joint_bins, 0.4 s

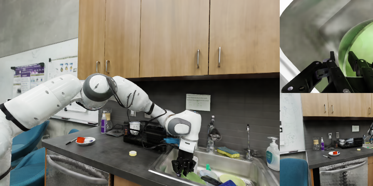R joints -22 53 -27 -73 30 115 79, 562 -447 94, -1 15 -99, 71 -69 -11, 29. Camera -162 -544 517, 91 42 0, 42 -91 2

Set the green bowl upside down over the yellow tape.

128 128 128 128 128 128 128 0
